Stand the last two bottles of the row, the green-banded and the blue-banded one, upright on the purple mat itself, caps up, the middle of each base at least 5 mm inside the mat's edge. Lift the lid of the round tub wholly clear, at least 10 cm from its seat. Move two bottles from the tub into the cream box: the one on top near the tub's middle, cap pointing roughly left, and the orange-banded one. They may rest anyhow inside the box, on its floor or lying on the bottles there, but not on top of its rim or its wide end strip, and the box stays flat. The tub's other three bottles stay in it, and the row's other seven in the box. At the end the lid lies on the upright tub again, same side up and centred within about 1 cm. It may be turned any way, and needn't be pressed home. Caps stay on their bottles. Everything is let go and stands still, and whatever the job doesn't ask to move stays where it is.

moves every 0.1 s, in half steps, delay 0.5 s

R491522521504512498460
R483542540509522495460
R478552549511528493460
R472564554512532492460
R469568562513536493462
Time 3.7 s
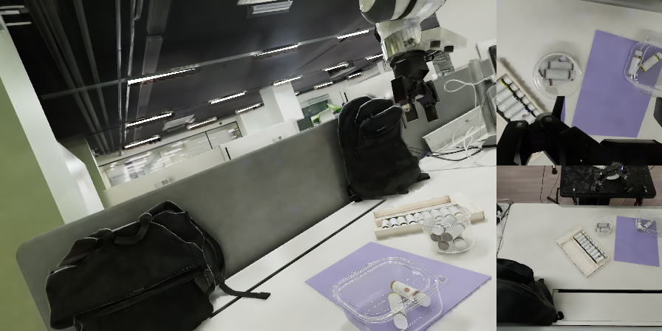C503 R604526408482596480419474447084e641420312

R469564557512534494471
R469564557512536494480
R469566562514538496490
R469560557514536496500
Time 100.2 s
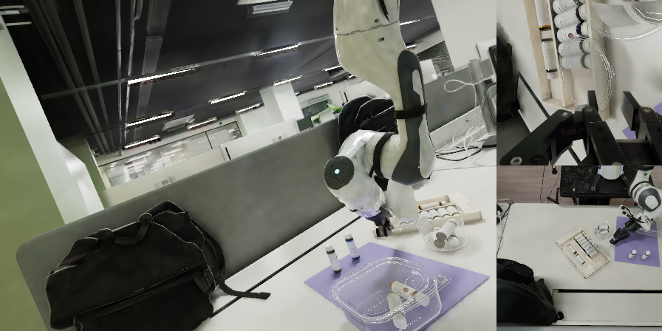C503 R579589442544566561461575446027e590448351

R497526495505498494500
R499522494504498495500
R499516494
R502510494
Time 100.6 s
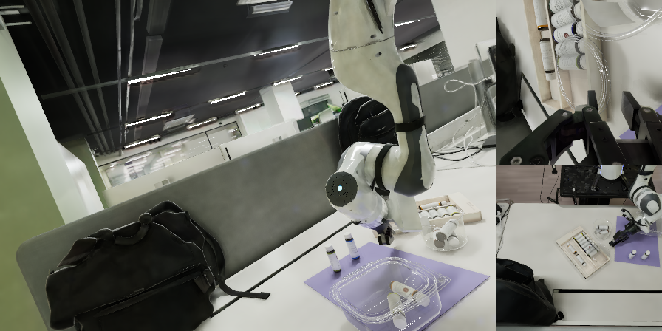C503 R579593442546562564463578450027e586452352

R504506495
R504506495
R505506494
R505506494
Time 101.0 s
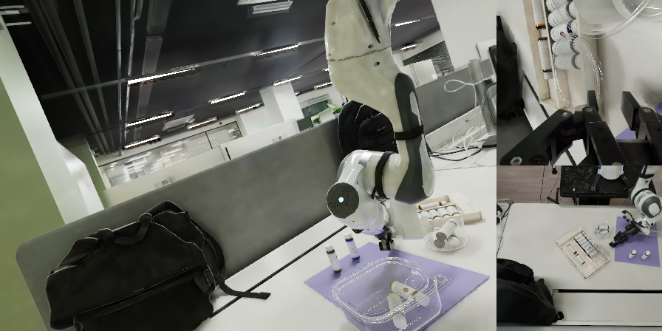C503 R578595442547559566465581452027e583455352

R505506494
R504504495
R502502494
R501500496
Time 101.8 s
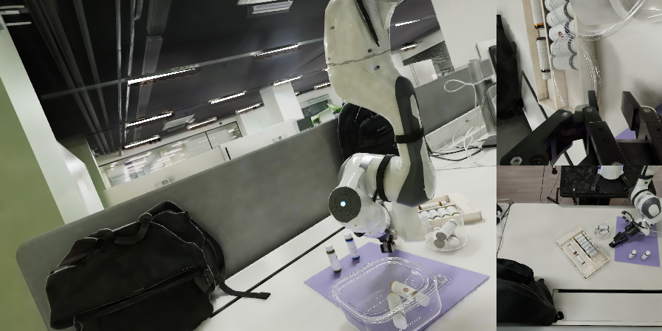C503 R579597442547559566466581452027e582456352

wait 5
R507504513512500492500
R514510524522500485500
R514514524524500483500
R512520530518500487500
R510520536512500492500
R510514542507500495500
R508510537
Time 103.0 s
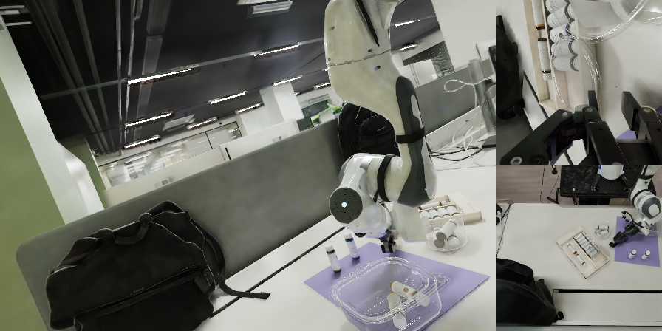C503 R580596442548557567467582454027e582457352

R508508535
R508512532
R509514533
R509516533
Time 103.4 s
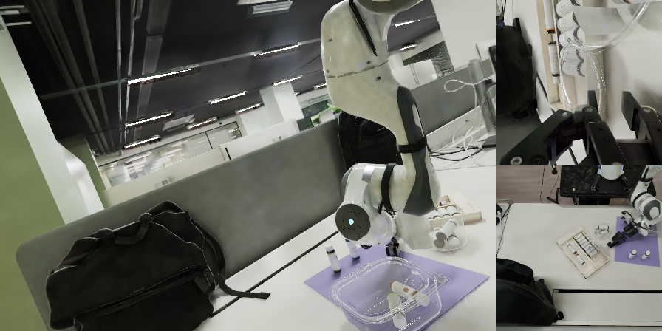C503 R582597444551549571472587460027e579460352

R509518530
R506520525
R501520521
R498520519498500499473
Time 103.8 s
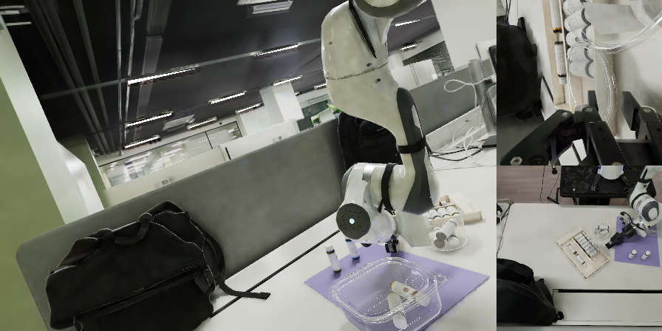C503 R583596446551547572472588461027e579461352

R496520517498498499473
R496520517498500499476
R498520516498500499486
R499518514497500500494
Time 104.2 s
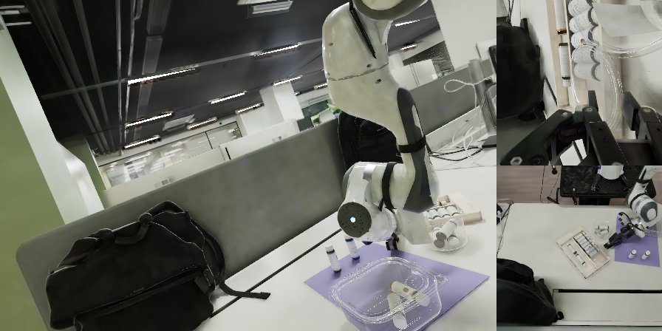C503 R585596448552547572473588462027e579461353

R500518510497500500494
R499516504497500500494
R500514500
R500512497
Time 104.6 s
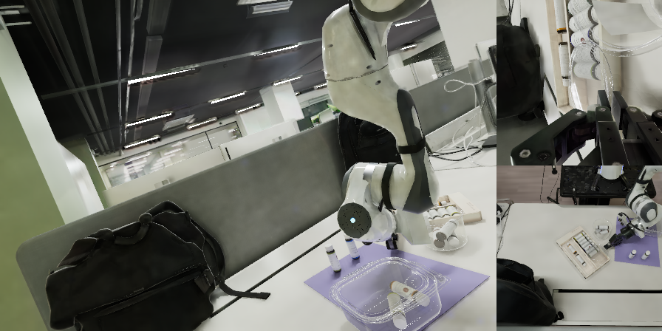C503 R585596449552546572473589462006e579462353

R499510494
R499508494
R501506496
R501504496
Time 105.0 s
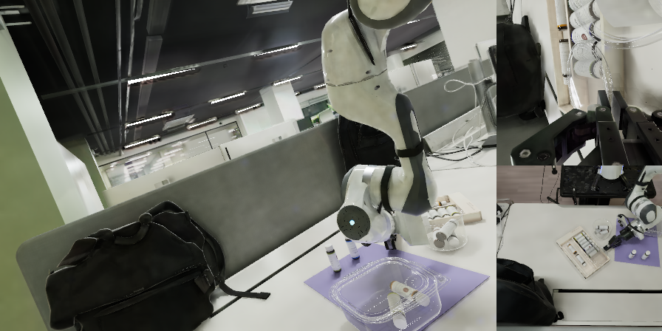C503 R585597451552545572473589463006e578464354

R501504496
R501504496
R501504496
R501504496
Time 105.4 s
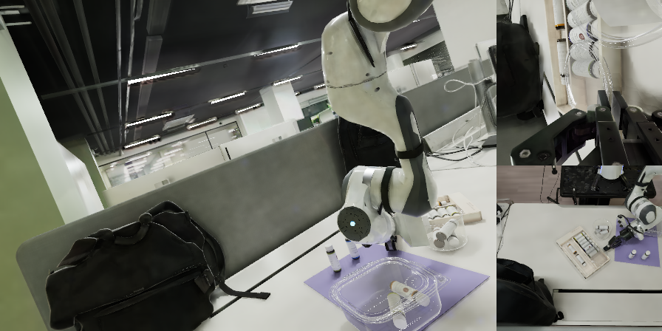C503 R585598451552546572474589463006e578464354

R501504496
R501504496
R501504496
R501504496
R501504496
R501504496
R501504496
R501458498
R503414500
R504372498
R510336490
R515360478500502500495
R524374438507500495500
R533388401514496488500
R538414379521494483496
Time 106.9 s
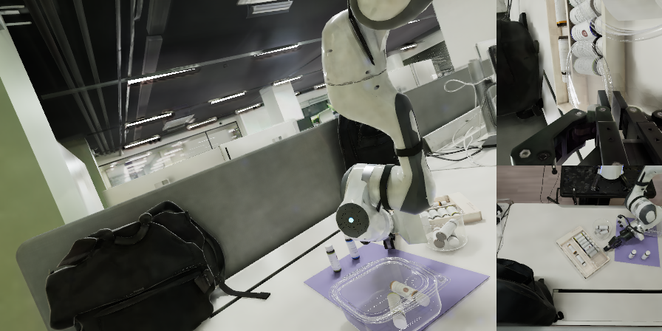C503 R584595453551547572474588462006e579462354

R537430371525490484496
R536444375527490486496
R538454385526492490496
R538458392525494492496
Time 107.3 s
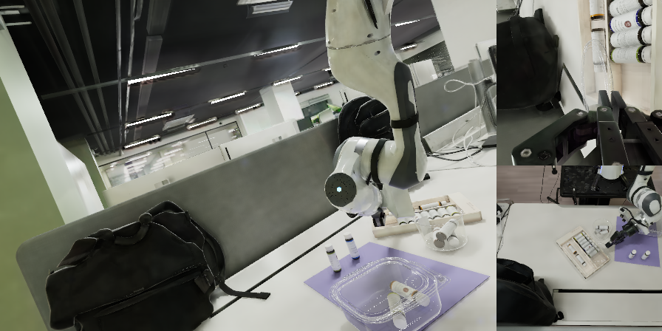C503 R584580453550547573473588461004e585451350

R535460402522494495496
R526456426519494495496
R521454438518494497496
R520452447517496498496
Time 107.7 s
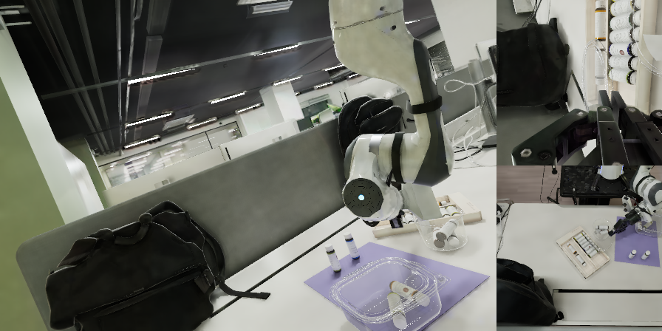C503 R587577437550539577481592465004e585445341

R519452451518496499496
R518452455517496501496
R515452458516496500496
R513452464516498500496
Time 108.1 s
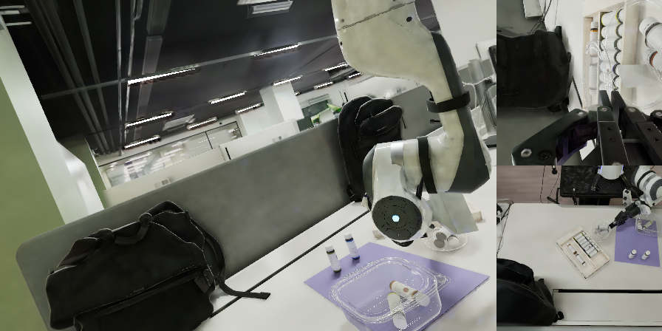C503 R591579424550534580486594469004e583445336

R512450469516498500496
R514450470516498500496
R514452470516500500496
R514452470516500500496
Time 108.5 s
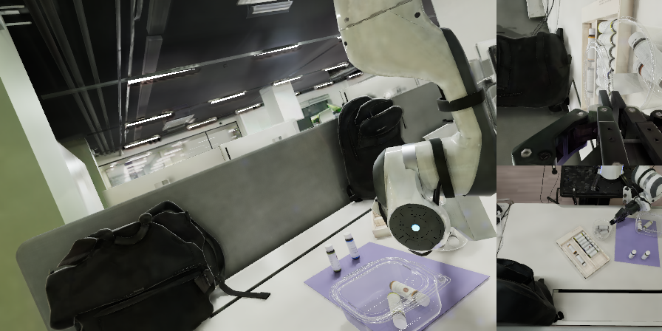C503 R593579418549532581487595470004e582445334

R513450474514500501496
R512450479514500501496
R511448483514500501496
R510448485514500501496
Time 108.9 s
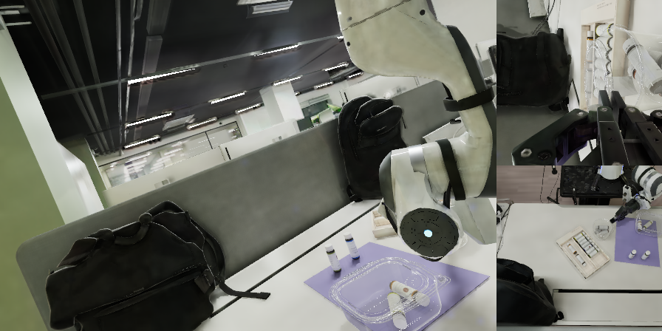C503 R594580415548531582488595471004e582445333

R508448486514500501496
R508448486514500501496
R507454488512500502496
R503464493509502502496
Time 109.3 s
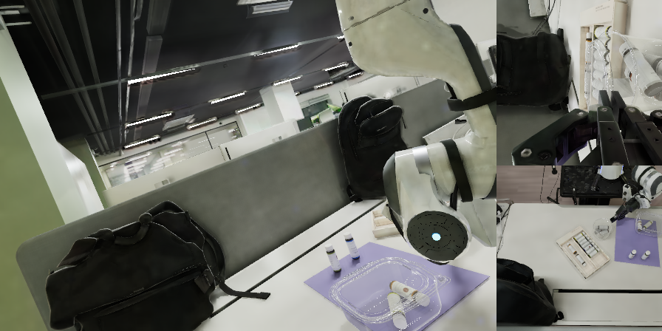C503 R594580413548531582488595471004e582445332

R502476497
R502488501
hold
R500504503
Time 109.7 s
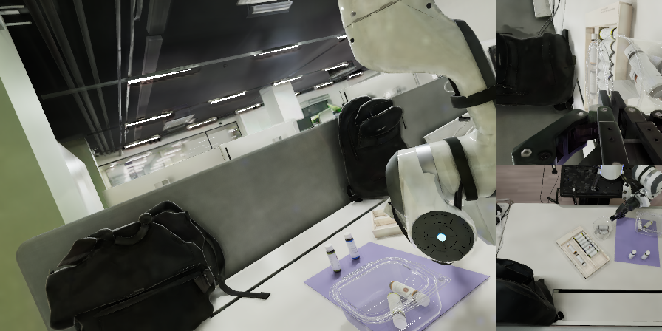C503 R595577412548528583488596474004e582443331

R499506504
R499506504
R499506504
R499506504
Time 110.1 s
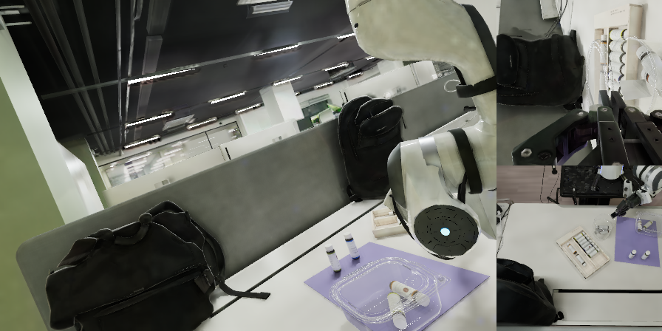C503 R595573411548526584487597477004e585441330

R499506504
R499506504
R499506504
R499506504
R499506504
R499504502
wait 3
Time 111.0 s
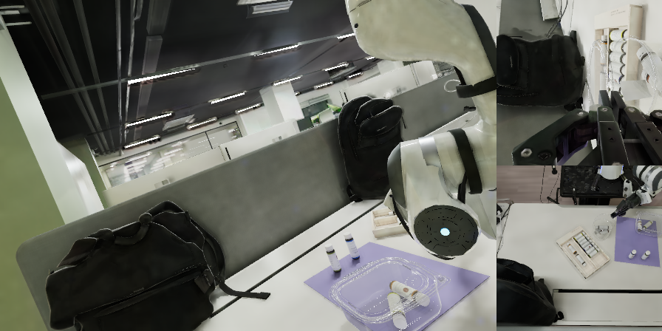C503 R595573411548526584487597478004e585441330

hold
R500512497
R501524496
R502536494
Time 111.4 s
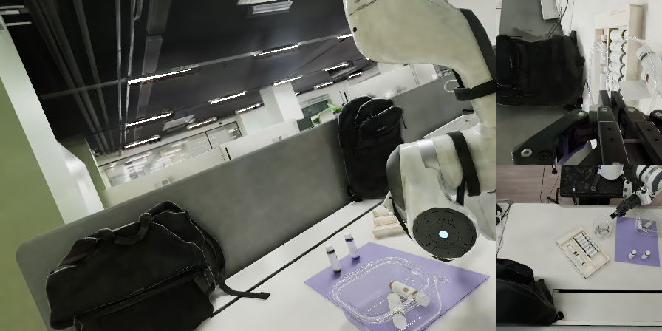C503 R595574412548526584487597478003e584442330

R504544495
R502538497
R501538498
R500536500
R500530500
R500522500
R498518499
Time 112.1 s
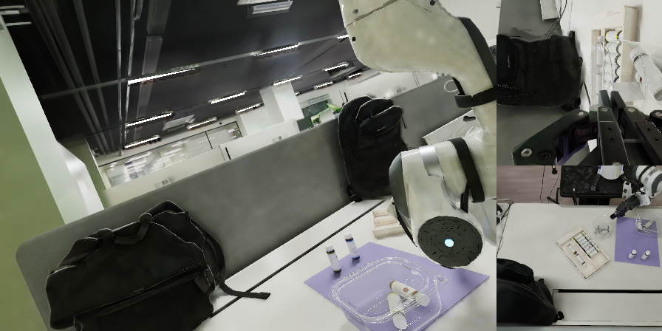C503 R596577411548525584488597478003e581444331

R497514498
R498512496
R498512496498500503515
R498512496496500502515
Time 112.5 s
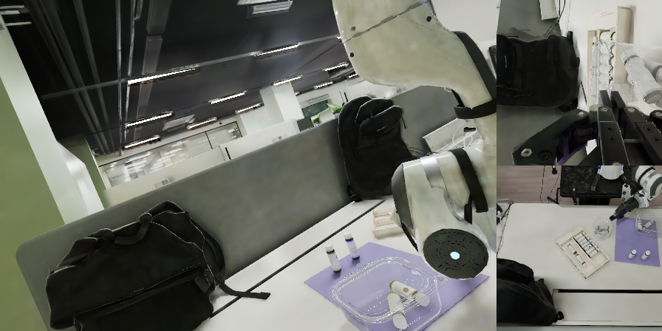C503 R596580411548524584489597478003e578447331

R498510496496500502514
hold
hold
hold
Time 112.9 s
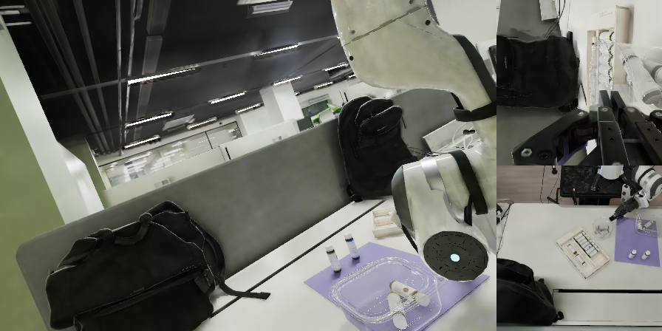C503 R596581411548524584488597479004e578448332

hold
hold
hold
hold
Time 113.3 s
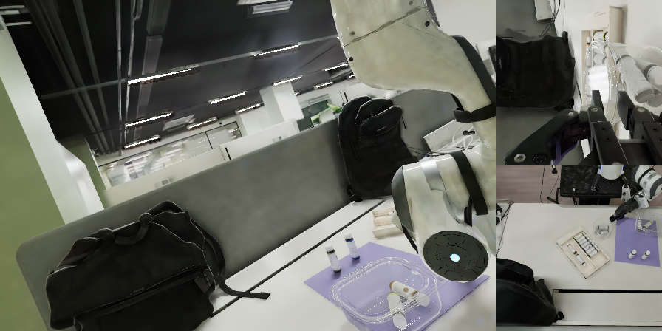C503 R596583410548526584487596477018e578448332

hold
R502500501492500504500
R500500500483500509500
R500502497474498513500
R498502496468496515500
R499502494473494512500
R499502494479494507500
R499506492489494501500
R497512490491492498500
R497518490494492498500
R497522490494492498500
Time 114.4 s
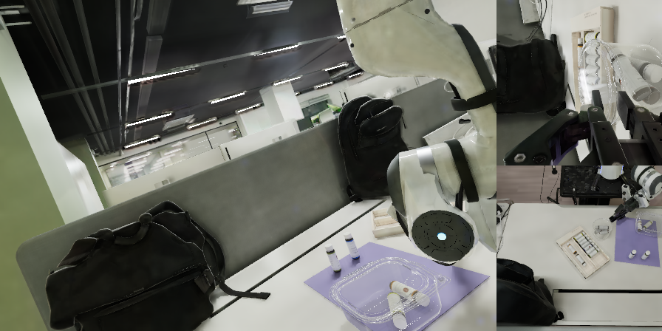C503 R596583411548536580481593470018e582444333

R497522490494492498500
R497522490494492498500
R497522490494492498500
R497522490494492498500
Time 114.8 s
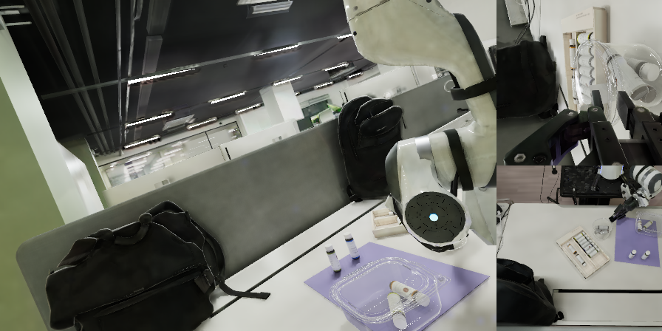C503 R596583411547541578477591466018e586442334

R497522490494492498500
R497522490494492498500
R497522490494492498500
R497522490494492498500
R497522490494492498500
R497522490494492498500
R497522490494492498500
R497522490494492498500
R497522490494492498500
R498516493497494498500
R498512496497496498500
R498506499498498499500
R499500502500500500500
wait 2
R495500496
R492500491
R490498487
R488498480
R474482459
R463466437
R456428427500496497532
R462388426502496494532
R480394448502496494529
R499416466502496494520
R515444481501498493511
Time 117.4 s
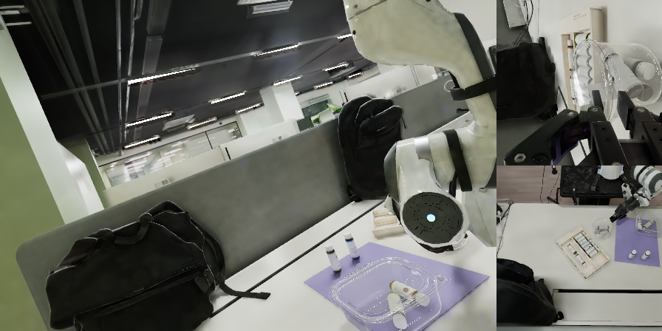C503 R594583409548542577475591466018e586441333

R522464489502498491500
R519474492502500491500
R515476494502498491500
R509478495502498491500
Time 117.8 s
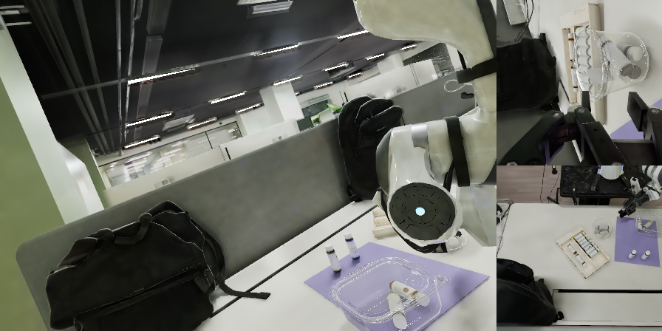C503 R586575400546543578474590466043e591435328

R502482494
R498488496
R497494498
hold
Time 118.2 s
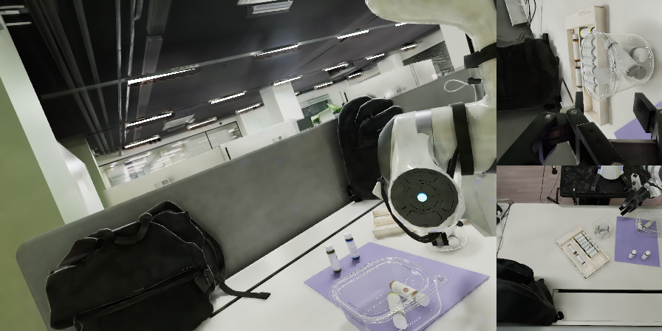C503 R588572399546543578475590465050e595432326

hold
hold
hold
hold
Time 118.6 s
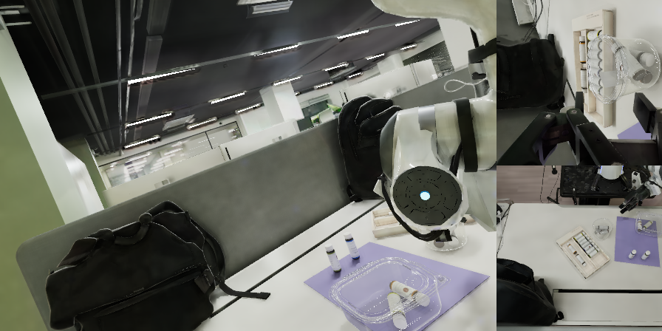C503 R588569399547541578478591466050e596431325

hold
hold
hold
hold
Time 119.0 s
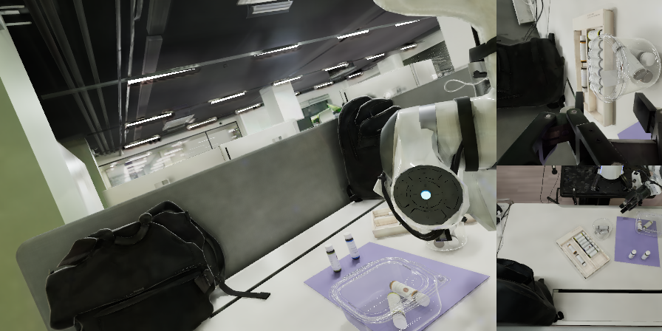C503 R588569398547541578478591466050e597431325

hold
hold
hold
hold
